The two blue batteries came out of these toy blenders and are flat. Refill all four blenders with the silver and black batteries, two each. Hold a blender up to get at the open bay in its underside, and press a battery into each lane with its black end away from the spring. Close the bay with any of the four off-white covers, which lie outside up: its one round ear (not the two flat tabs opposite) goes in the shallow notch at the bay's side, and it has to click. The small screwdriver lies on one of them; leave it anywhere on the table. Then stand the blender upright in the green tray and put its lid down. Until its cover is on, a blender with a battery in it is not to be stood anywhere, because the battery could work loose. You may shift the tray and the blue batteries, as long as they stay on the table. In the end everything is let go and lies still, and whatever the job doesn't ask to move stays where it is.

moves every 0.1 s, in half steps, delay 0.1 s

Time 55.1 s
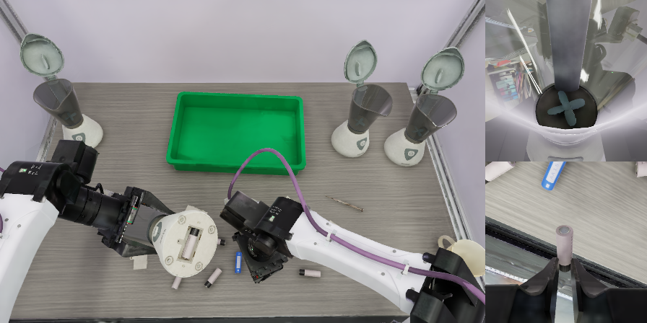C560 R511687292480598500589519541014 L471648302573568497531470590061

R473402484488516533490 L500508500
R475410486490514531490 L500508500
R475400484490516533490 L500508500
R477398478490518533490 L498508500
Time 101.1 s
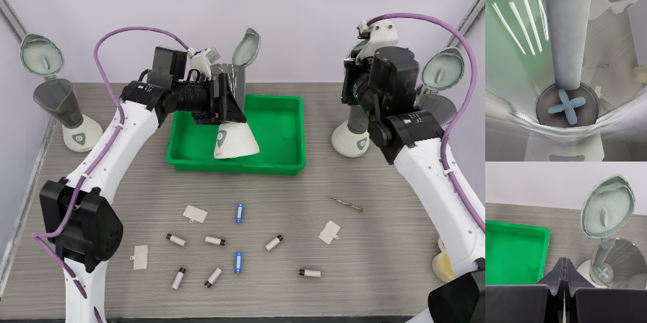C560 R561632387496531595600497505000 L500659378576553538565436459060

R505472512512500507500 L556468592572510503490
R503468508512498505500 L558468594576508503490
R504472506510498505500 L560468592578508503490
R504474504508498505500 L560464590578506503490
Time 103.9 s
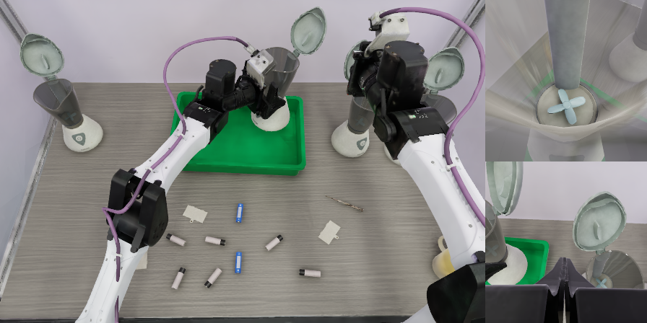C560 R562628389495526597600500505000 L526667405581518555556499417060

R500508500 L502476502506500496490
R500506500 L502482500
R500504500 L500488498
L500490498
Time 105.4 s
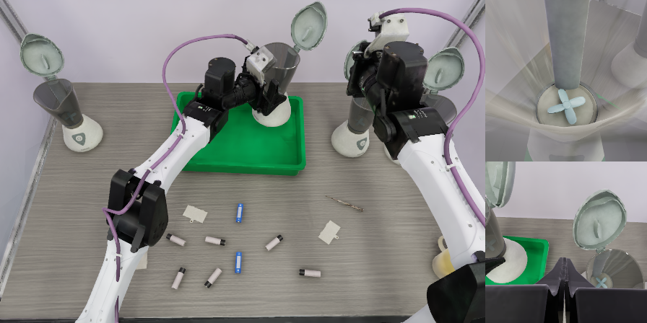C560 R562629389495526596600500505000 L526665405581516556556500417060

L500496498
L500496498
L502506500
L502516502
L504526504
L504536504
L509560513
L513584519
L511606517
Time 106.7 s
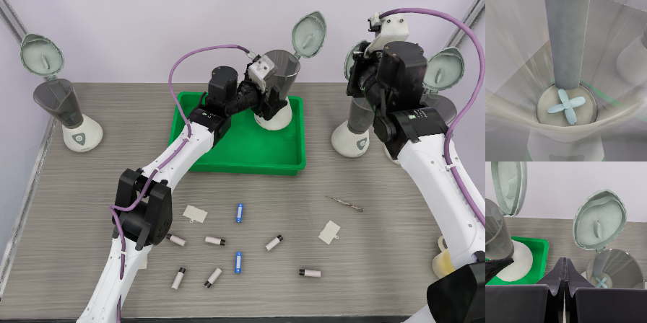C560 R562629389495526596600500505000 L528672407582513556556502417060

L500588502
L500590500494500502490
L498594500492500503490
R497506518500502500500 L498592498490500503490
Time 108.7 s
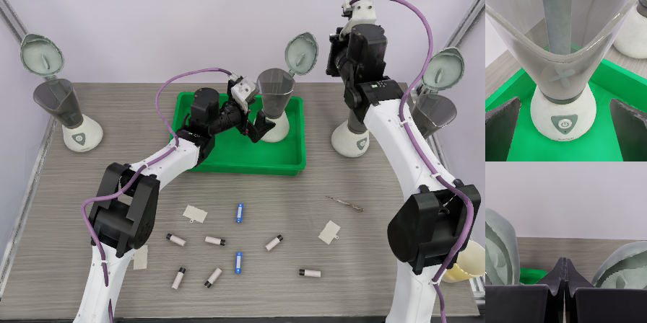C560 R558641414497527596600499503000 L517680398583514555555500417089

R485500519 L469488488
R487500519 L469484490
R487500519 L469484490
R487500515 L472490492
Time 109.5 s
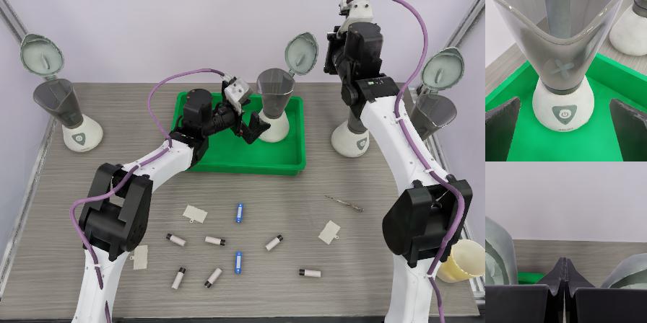C560 R557643417497527596600499503000 L515678396583513554555501416089

R487494507 L482502497
R490494505 L484498497
R490498503 L488498497
R492500499 L494504498
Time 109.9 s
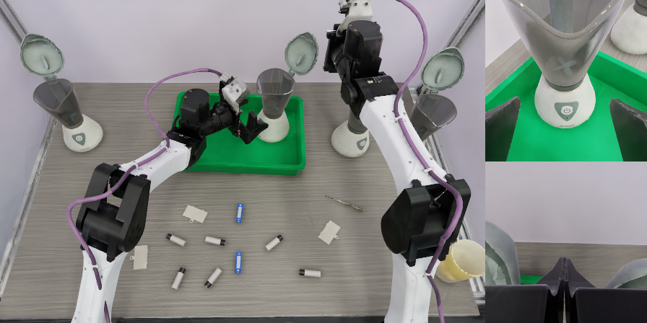C560 R557642418497526596600499504000 L512677396582513555556501417089

R496500500 L498510496
L500516498
L500514498
L502510500
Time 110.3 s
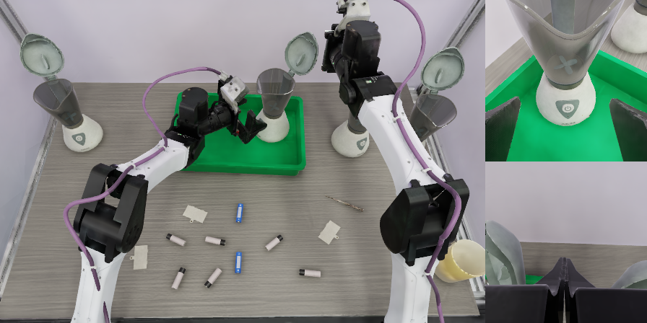C560 R556642418496526596600499504000 L512677396582514555555500417089

L502506500
L502506500
L502504500
L502504500
L502504500
L502504500
L502504500
L502504500
L502504500
L500504502
L500504502
L500504502
R490500493 L484494495
R481500487 L465482489500496500500
R469500480 L437480488498490500500
R458498471 L412464494502482500500
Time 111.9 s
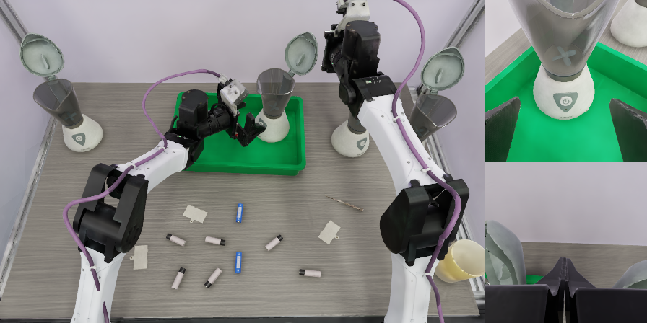C560 R554643417495528596600499505000 L509682394582519555556497417089

R456486467 L406442503508478499500
R460466465506502500500 L403438511512472497500
R466448464510504501500 L405452513512468497500
R472442466512504503500 L413468514508470499500
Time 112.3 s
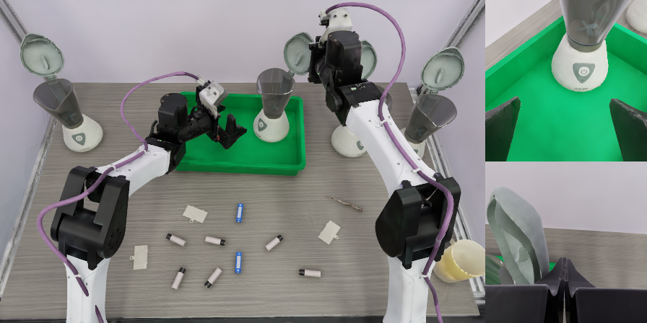C560 R547648414493532595600499507000 L495679393575519563565498424089

R470448466512506503500 L409478514508466499500
R470456468510506503500 L403474515508464499500
R474460472510506503500 L407470511510466497500
R480462475510506501500 L405460511512464497500
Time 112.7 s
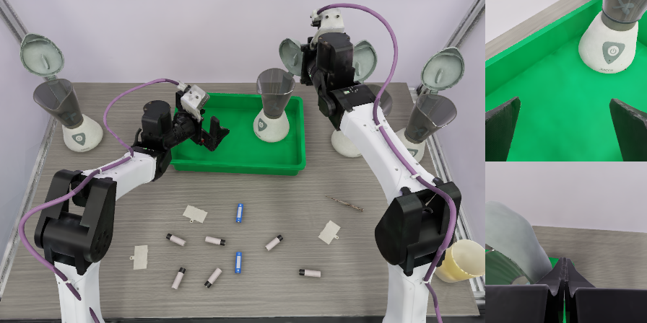C560 R541646410493531595600499508000 L482683393565522573575498434089

R488462477510506501500 L403454509514464495500
R495458482510506503500 L409456506512466495500
R502450472508508503514 L404454503512464495500
R505442460508508505505 L402456501514462495500
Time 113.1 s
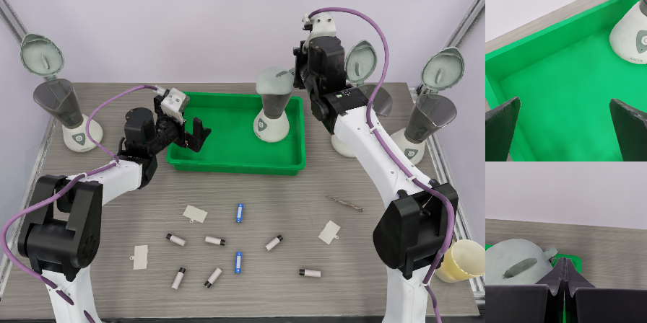C560 R539646409493531595600499508001 L469683393554521582584500445089

R505442452506508504500 L406458497514464495500
R508462438495510508519 L404458495514464495500
R509486432485514511527 L402456495514464495500
R511510433479516511521 L406458493514464495500
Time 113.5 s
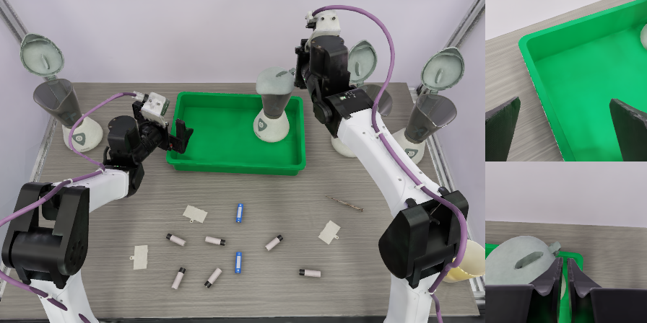C560 R539641403494531595600502505026 L456683391541520589591501458089

R513534433473518512500 L402458491516464495500
R513550433471518512500 L403460489516462495500
R512550437471518512500 L409464490514464495500
R513546435473520512500 L405464487514464495500
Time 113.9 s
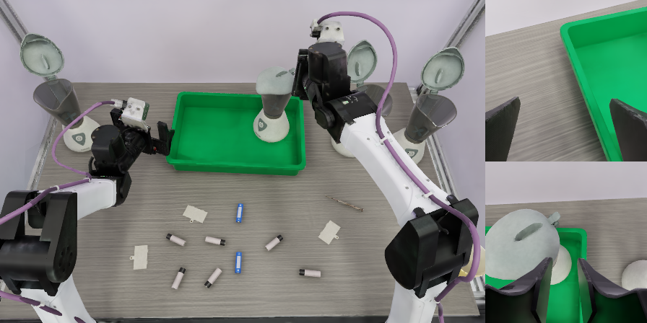C560 R539649395498544590600508499028 L442683388527518595596501473089

R511540435473520512500 L401462485516462495500
R511536435475520510500 L405464483516464497500
R509534432475520512500 L403466481516462497500
R509536428473520512500 L403466481516462497500
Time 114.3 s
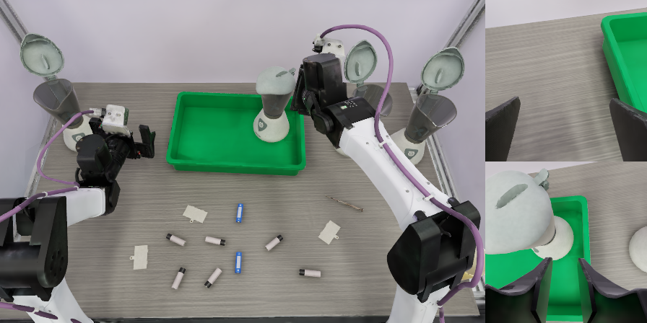C560 R539656388500555584598514490028 L429683385512516598599502487089

R509534428475520510500 L409466480516464497500
R507534424473520510500 L403466477514464497500
R506534420473520510500 L402466473514462497500
R505530424473518508500 L408468473514464497500
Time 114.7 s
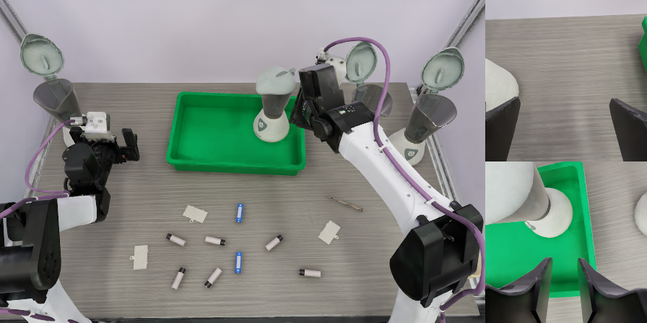C560 R539662380502566575596519481028 L417684382497514599600503503089

R506532420473518508500 L404470473514464497500
R504532418471518510500 L402472475514462497500
R504532420473516510500 L407472477514464497500
R500532418471516510500 L406474497514466497500
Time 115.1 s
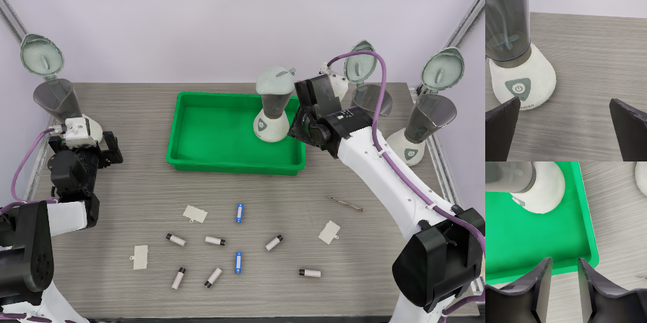C560 R539668371504575566593521471028 L403684378481513597598503518089

R496534414469518510500 L409478518514470499500
R496532419471516510500 L416482530512474499500
R494538409467518510500 L440484530510480499500
R495544403463520511500 L465484520508486499500
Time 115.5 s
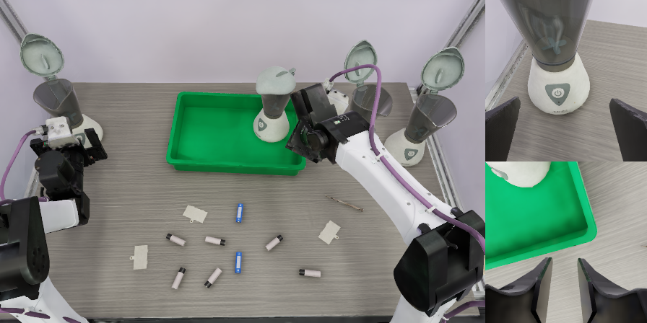C560 R538673362505583556589522461028 L392683379470510595596503529089

R498530420469516508500 L483484511508492497500
R494532413467518508500 L485482511508494497500
R492536409465520508500 L487482511508494497500
R498530420470516506500 L487482511508494499500
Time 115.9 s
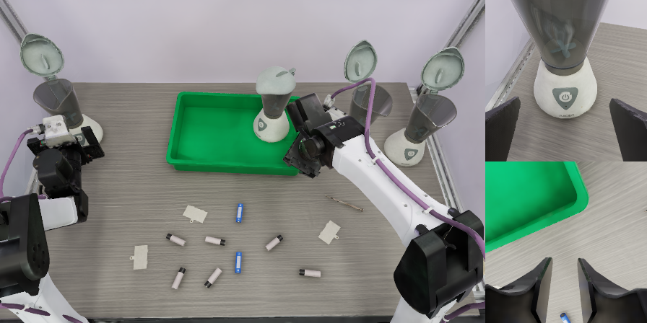C560 R536679353504590544584520450028 L392683380469510595595502531089

R494534411466518506500 L487486509508494499500
R494532407463520507500 L490492505504496498500
R489538395457524509500 L494498502
R486542385453526509500 L496498500
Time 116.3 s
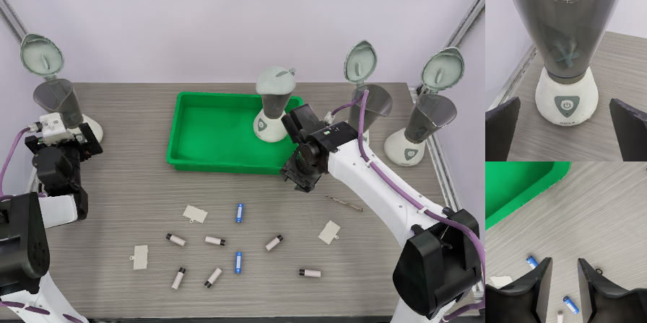C560 R533684343502596530579517440028 L390682381467508594594500533089

R486536387453526509500
R487530395457524507500
R492524409462520505500
R495524423468516502500
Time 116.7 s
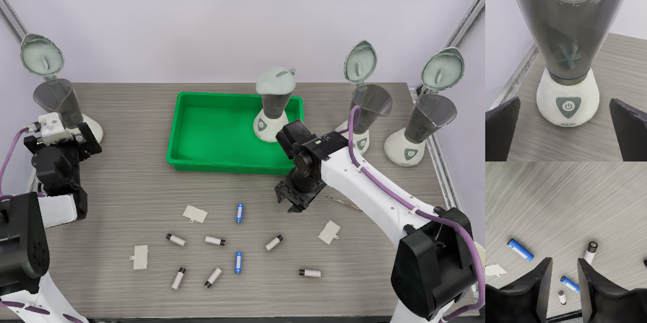C560 R530690332499599512570509430028 L390681381467507594594500533089

R501522434474514500500
R502524440476510498500
R506524446478508496500
R505518454482506497500
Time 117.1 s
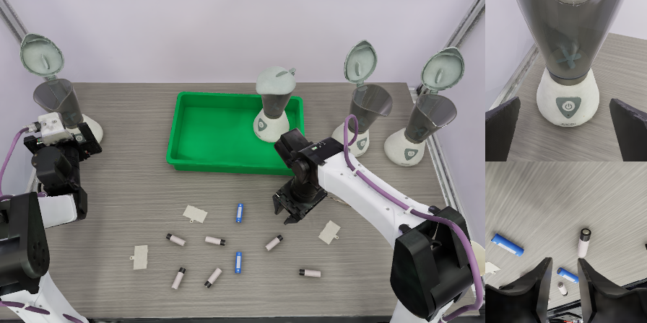C560 R528692327497600504566505425028 L390681381467507594594500533089

R507518456482504497500
R507522456482504497500
R505522456484504497500
R507520460486502495500
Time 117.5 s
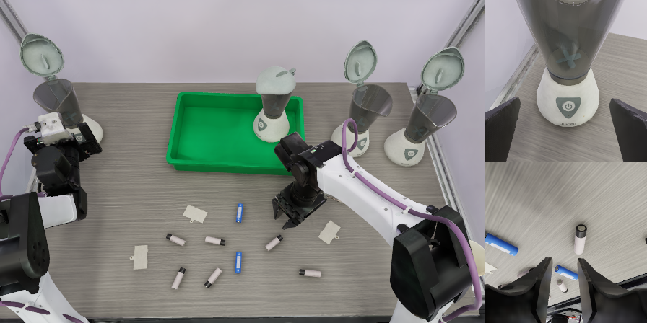C560 R528694324495600500563503423028 L390681381467507594594500533089

R506516466488502495500
R508508472490500495500
R508508474490500495500
R510508473490498493500
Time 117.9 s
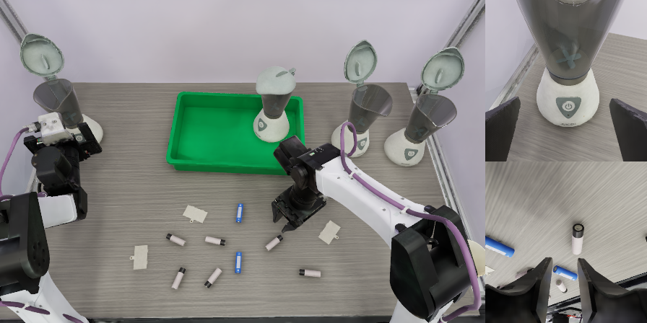C560 R528695323495600499563502422028 L390681381467507594594500533089

R512508475490498493500
R510508475490498493500
R509506481492500495500
R507504484494500496500
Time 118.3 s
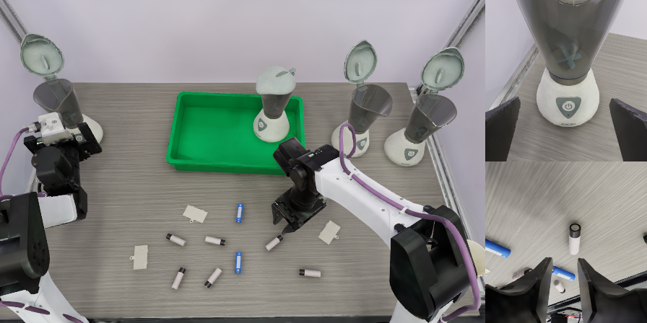C560 R528696322496600497563500422028 L390681381467507594594500533089

R507502490
R502500496
hold
hold
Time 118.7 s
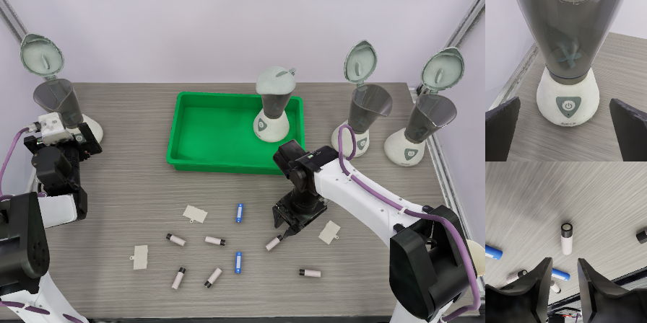C560 R529696320497600495563498422028 L390682381467508594594500533089

hold
hold
R500520500 L494510526502498500500
R498542498 L487520547502496502500
R498542498 L489522549
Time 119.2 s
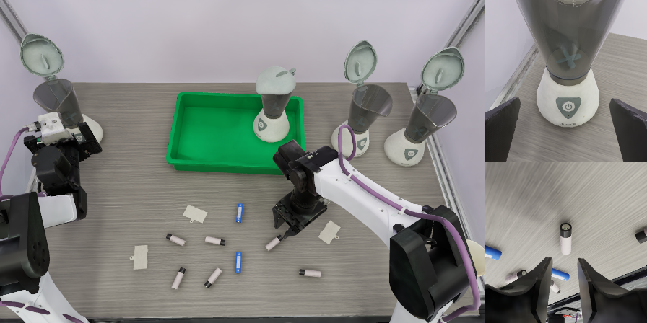C560 R529697319498600494563497422028 L389681383467506594594500533089

R496540504 L487530549
R491532513506500502500 L489524541
R493532514 L485512547
R493532512 L489514541
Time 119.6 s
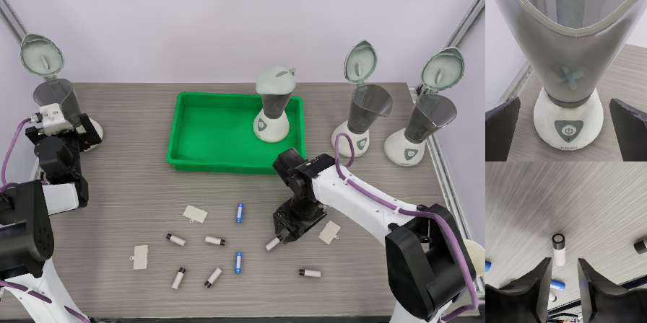C560 R529702319498600494563497422028 L387682391466505594594500534089

R495524510 L494524526
R495520510 L497530520492498497500
R497518508 L497530518492498497500
R498518506 L495528520494498500500
